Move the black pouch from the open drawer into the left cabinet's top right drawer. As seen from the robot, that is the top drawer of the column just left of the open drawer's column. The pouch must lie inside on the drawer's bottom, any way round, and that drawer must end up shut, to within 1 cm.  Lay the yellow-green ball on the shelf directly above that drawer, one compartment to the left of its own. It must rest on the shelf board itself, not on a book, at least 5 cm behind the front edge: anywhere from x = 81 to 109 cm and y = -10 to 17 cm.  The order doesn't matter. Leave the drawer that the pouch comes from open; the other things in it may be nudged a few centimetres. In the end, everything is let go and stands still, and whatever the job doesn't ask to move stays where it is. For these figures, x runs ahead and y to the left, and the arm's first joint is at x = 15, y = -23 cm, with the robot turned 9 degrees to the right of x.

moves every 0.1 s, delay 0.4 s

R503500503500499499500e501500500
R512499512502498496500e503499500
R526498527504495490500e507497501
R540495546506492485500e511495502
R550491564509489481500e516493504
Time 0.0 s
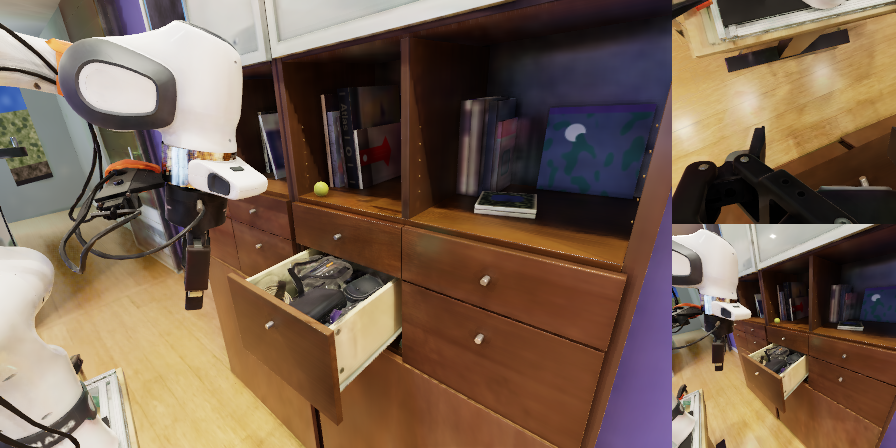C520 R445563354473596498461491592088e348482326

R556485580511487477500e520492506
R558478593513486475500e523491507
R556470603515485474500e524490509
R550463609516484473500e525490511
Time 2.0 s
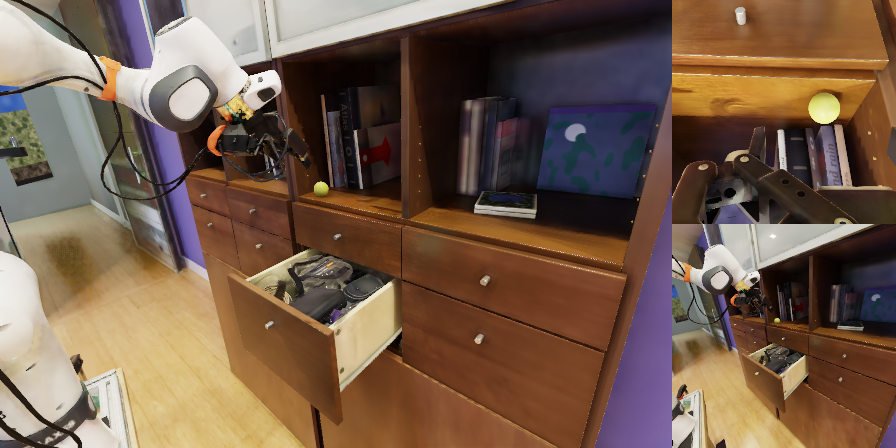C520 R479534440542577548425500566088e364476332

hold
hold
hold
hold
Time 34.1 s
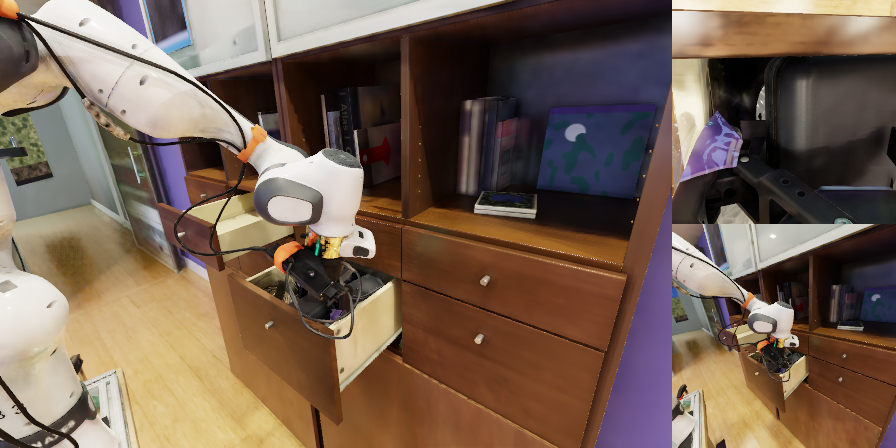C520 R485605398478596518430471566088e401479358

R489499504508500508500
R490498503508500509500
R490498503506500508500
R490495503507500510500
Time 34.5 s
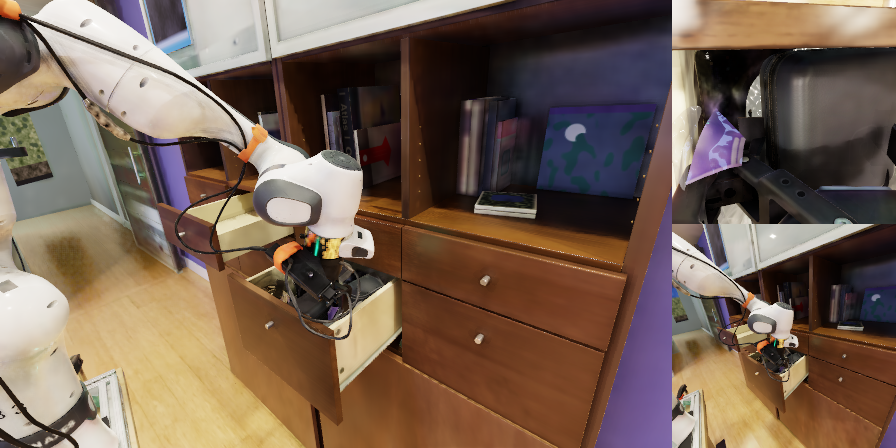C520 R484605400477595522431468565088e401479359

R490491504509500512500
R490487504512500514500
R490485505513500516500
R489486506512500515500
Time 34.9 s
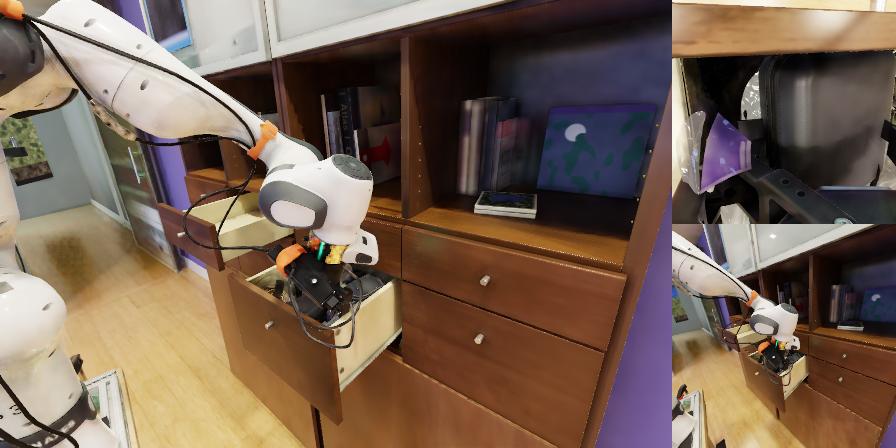C520 R483603400471591529433459562088e403479360

R489488508511499514500
R488492509509499512500
R488496509507499510500
R490500508504500507500
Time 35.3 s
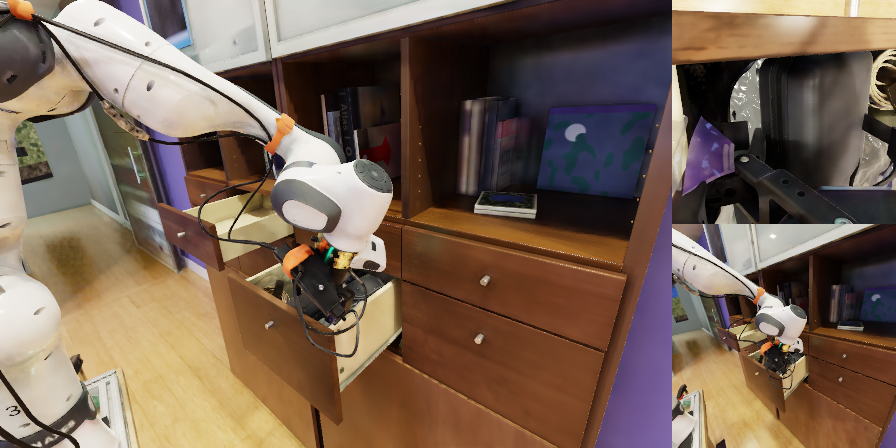C520 R482599400461584539439445557088e406481362

R493502505502500505500
R495502502500500503500
R496501500
R497501499
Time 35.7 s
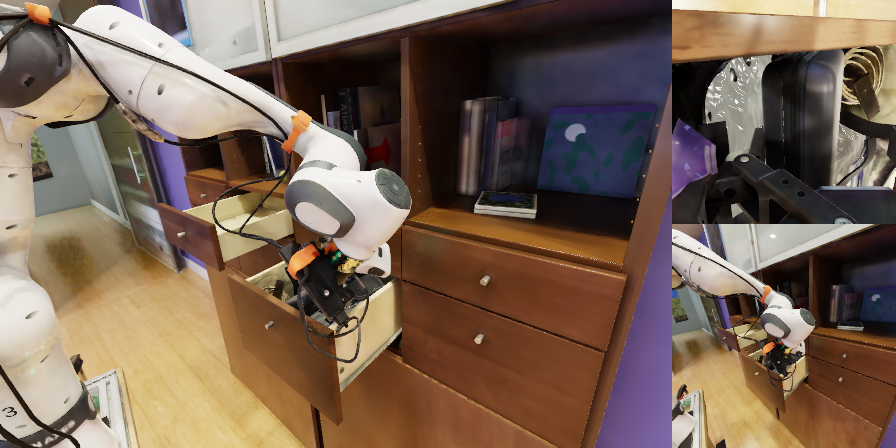C520 R481596402453575546444434551088e410483364

R497501499
R497501498
R498501498
R498501498
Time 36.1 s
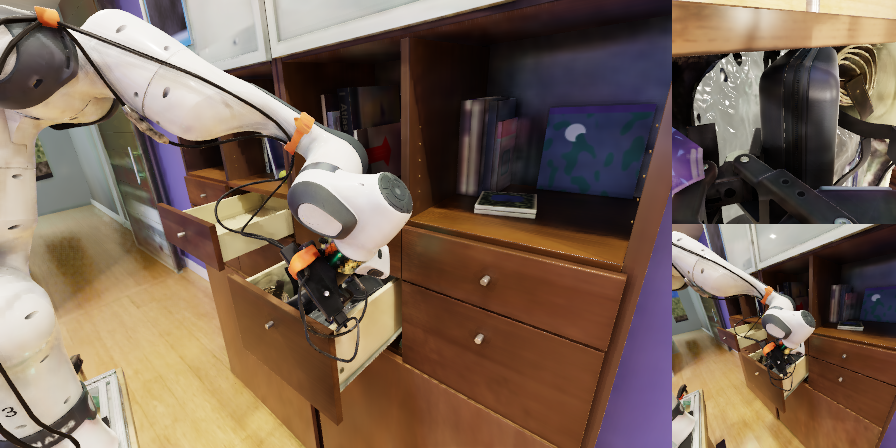C520 R480596403451574546445433550088e410484365

R499500499
R499500499
hold
hold
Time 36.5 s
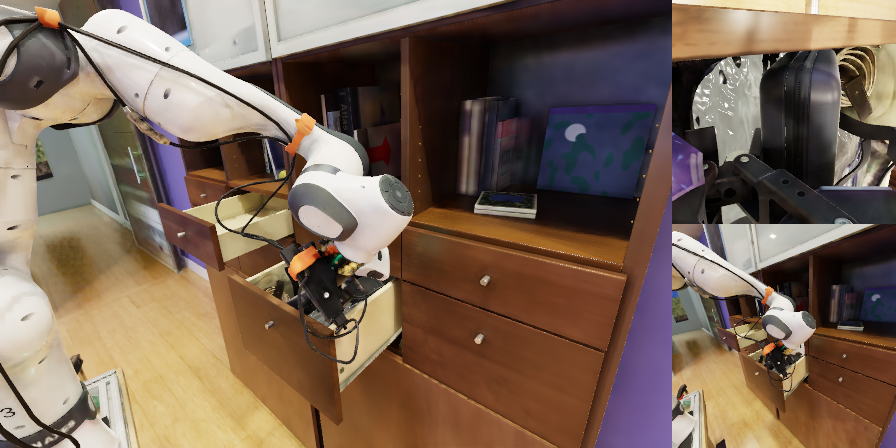C520 R479596403451573547446432549088e411484365

hold
hold
hold
hold
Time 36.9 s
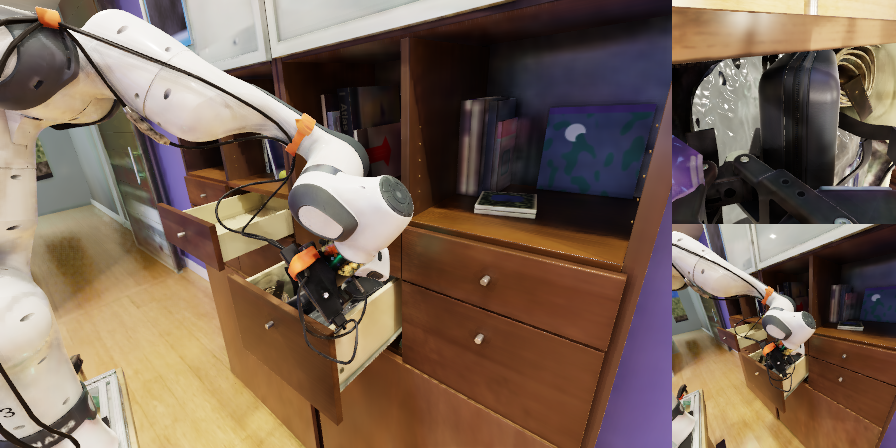C520 R479596403451573547446432550088e411484365

hold
hold
R500498499500500500460
R501497499501500500460
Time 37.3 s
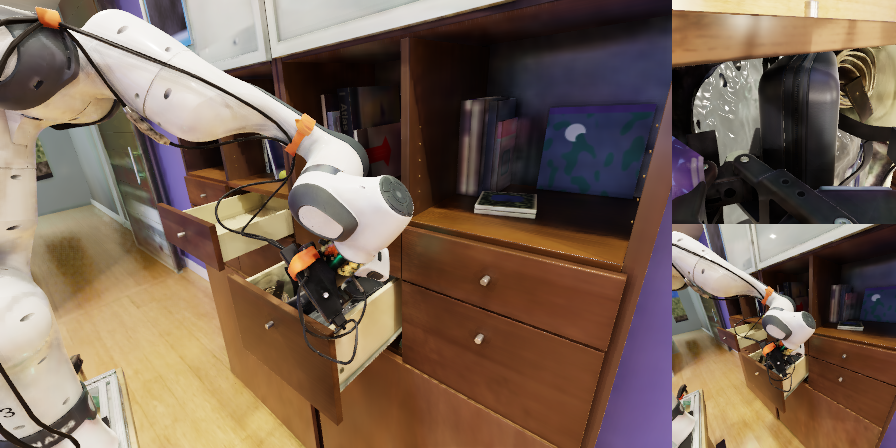C520 R479596403450573546446432550088e411484365

R502496498501500500460
R503494498501500500460
R503493498501500500460
R503492498501500500460
R502491498501500500460
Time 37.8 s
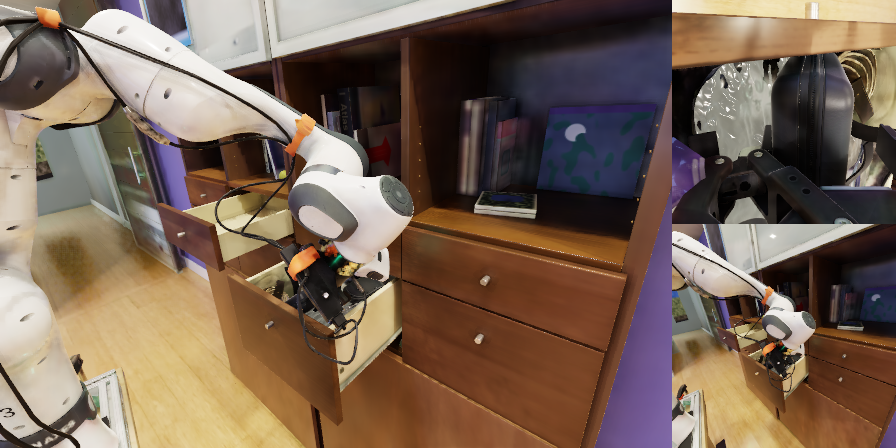C520 R479596403450573546446432550075e411484365

R502491498500500500461
R504482498500500500462
R505474498501500500463
R506463499501501499463
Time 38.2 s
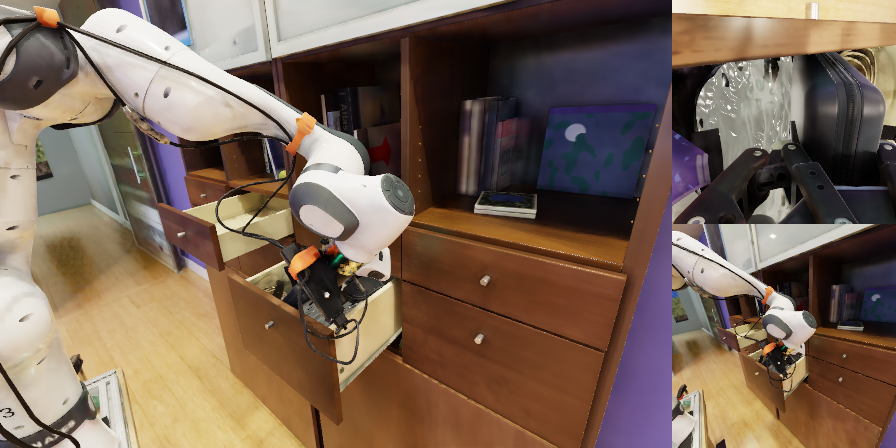C520 R480596402450573546446432550039e411484364

R506456499
R503446501
R500438503
R497434505
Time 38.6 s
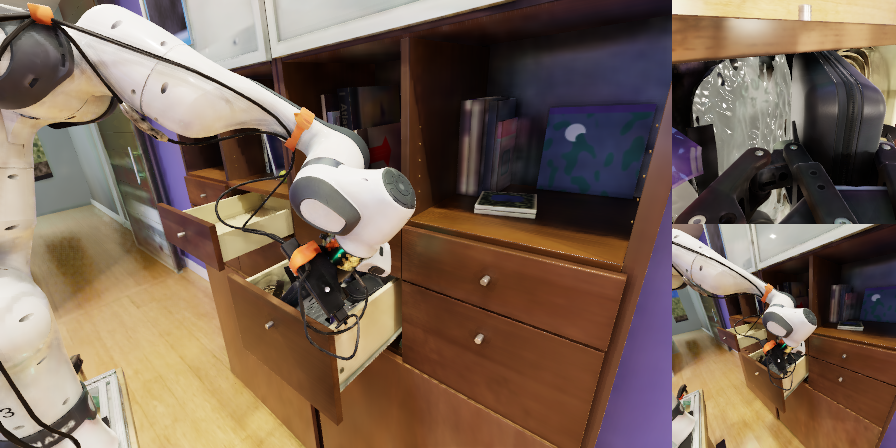C520 R480593402450574546446432550038e410483363

R496432507
R496451507
R497471506
R498488504
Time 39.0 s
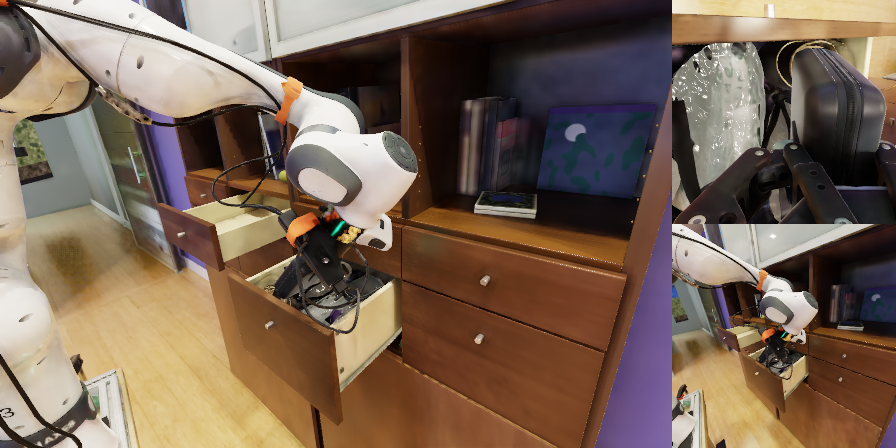C520 R481579402451574546447432551038e406480358

R499497503
R500500503
R500500503
R500500503
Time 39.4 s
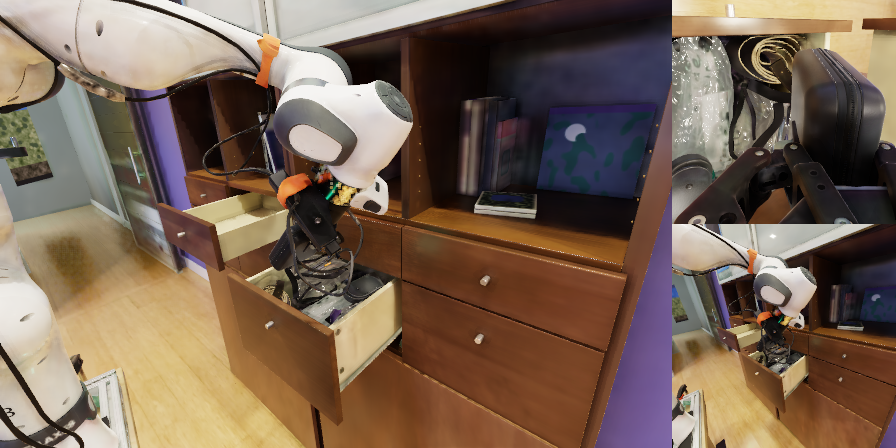C520 R480565403452574547446432551038e401478352

hold
hold
R502500500
R502500499
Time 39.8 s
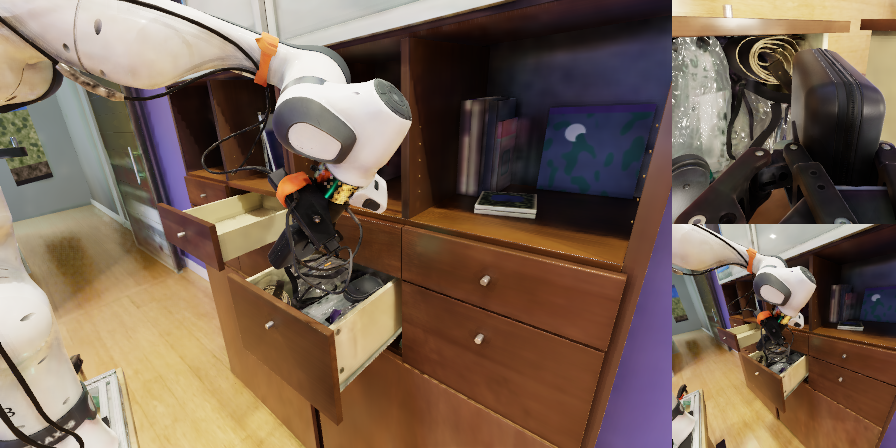C520 R479564404451574547446432550038e401478351

R502500499
R502500500
hold
hold
hold
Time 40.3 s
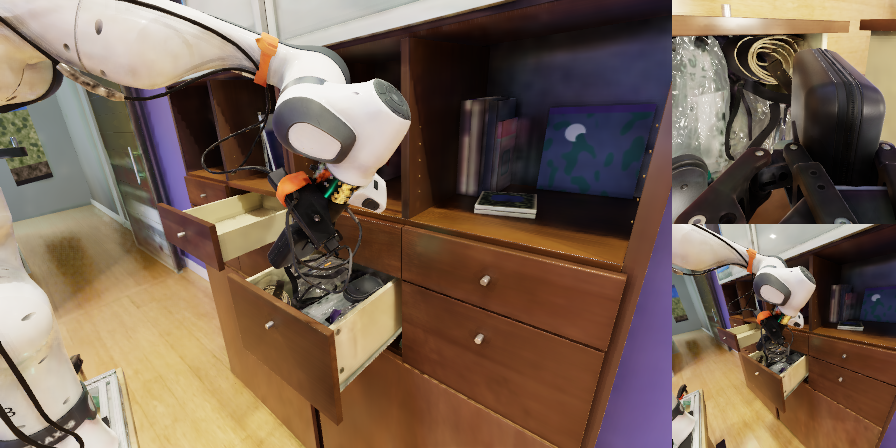C520 R479564404451574547446432550038e401478352

hold
hold
hold
hold
hold
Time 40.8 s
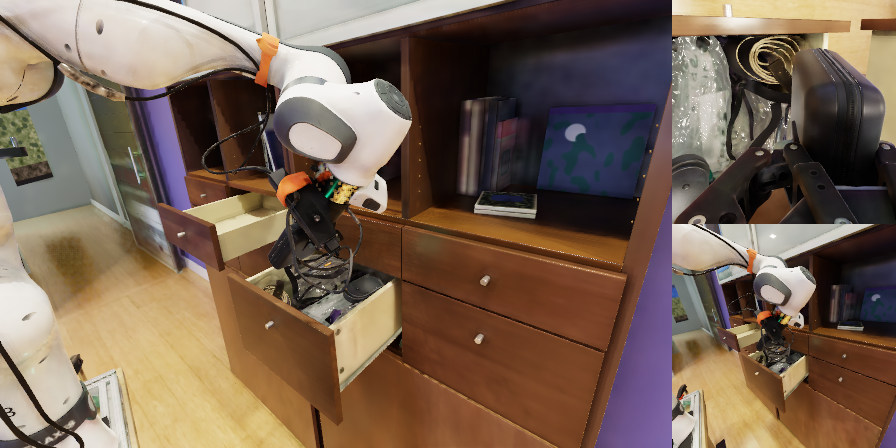C520 R479564404451574547446433551038e401478352

R491495512501500501490
R482490523
R474485532502500502490
R476486528
R472485528
R470485528
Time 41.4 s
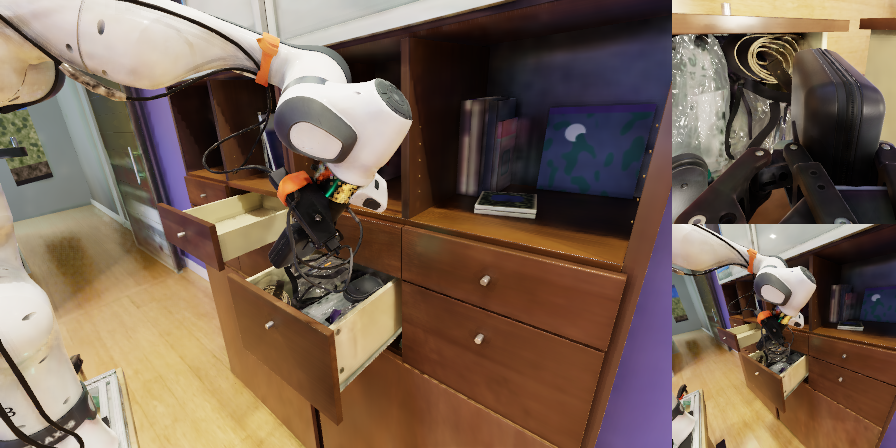C520 R479564405451573547446432550038e401478352

R466484532503502500490
R472487526503503500490
R471488528503503499490
R470488529502503499490
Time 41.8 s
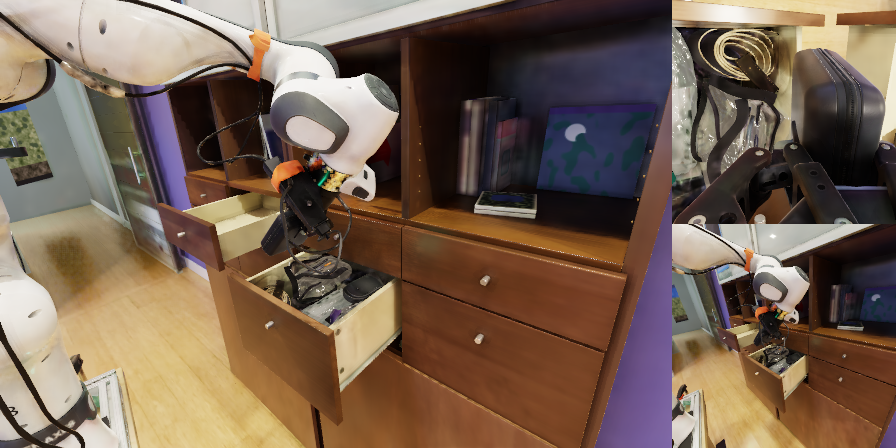C520 R474560414448572546447431549038e399477352

R467487533502503500490
R473489527502503499490
R472491528502503499490
R471492529503503499490
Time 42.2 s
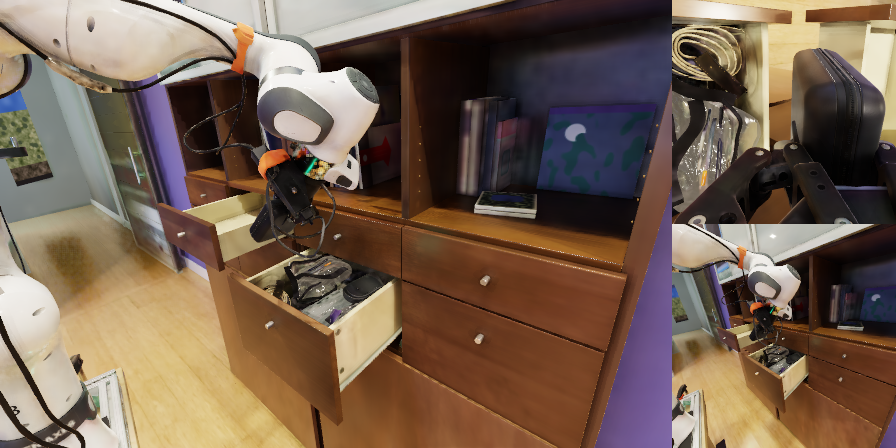C520 R466556422447571546448429548038e395476349

R467492533503504500490
R473495525502503499490
R472498525502503499490
R470500527502503499490
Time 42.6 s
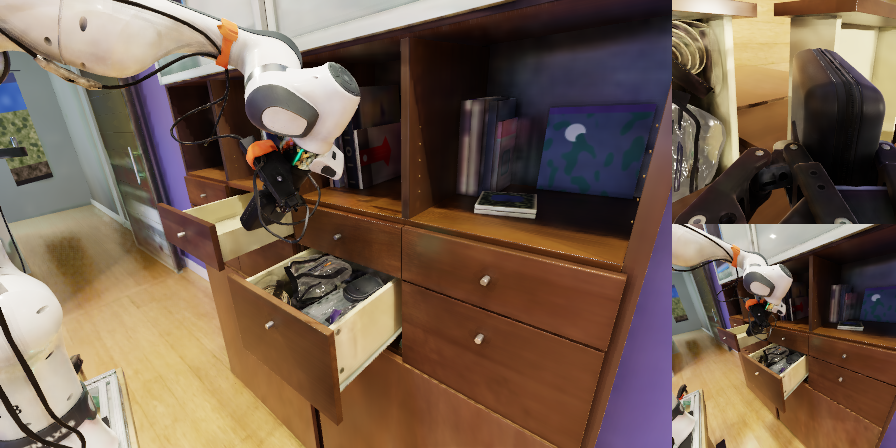C520 R459552431446570547448428547038e393475347

R467500532502504500490
R463504534502504500490
R462507535502503499490
R462509534502503499490
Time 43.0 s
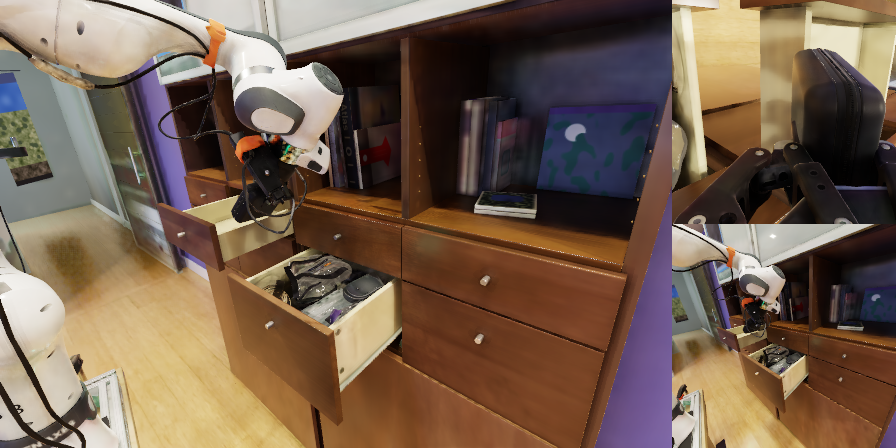C520 R452550440445569548449427546038e391475346

R472508522501503499490
R473509521501504499490
R473511522501504499490
R468513527502504499490
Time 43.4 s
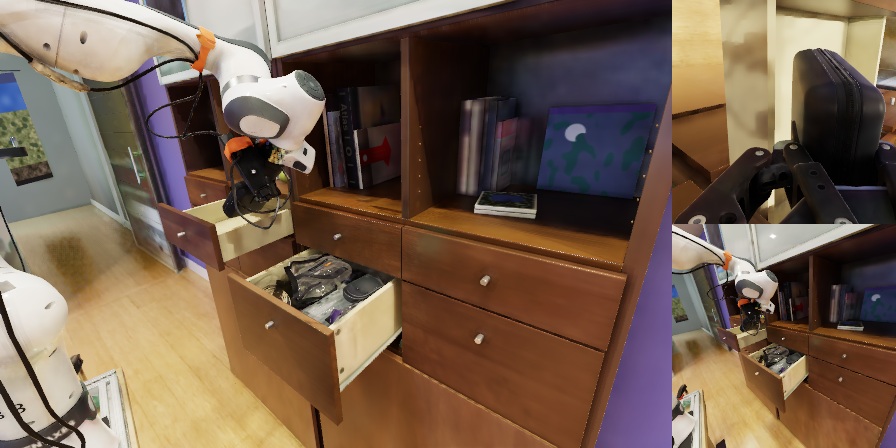C520 R442551451444567549450426545037e389475346

R473512521501503499490
R472514522501503499490
R473515524501503499490
R471517529501503499490
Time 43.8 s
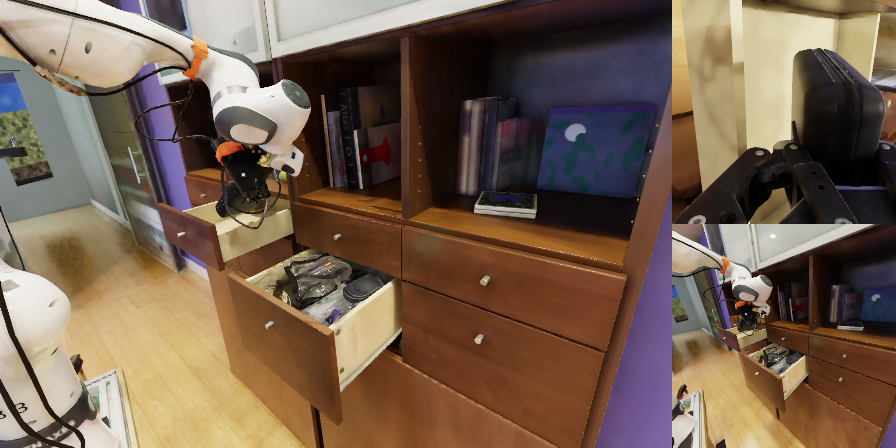C520 R435553460444566549451425545037e388475347

R477516523500503499490
R476518524500503499490
R475518525500503499490
R472519529500503499490
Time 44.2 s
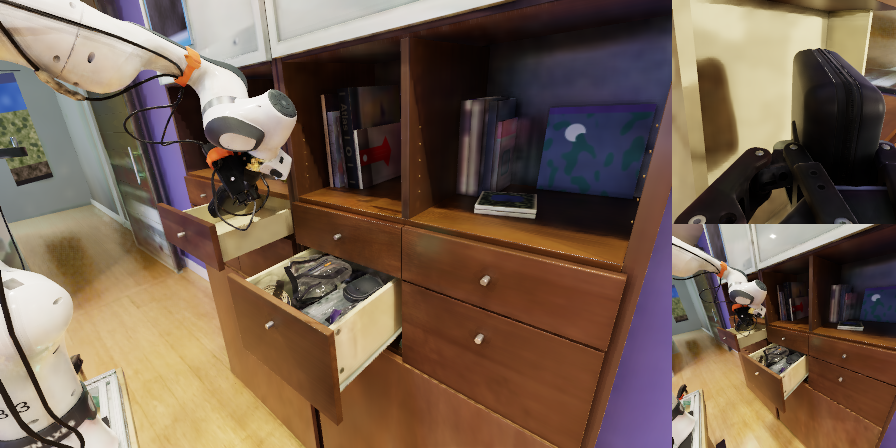C520 R426555467443565551452424543037e388475349

R478517522500503498490
R477519523499503498490
R477521525500503498490
R478520524500503498490
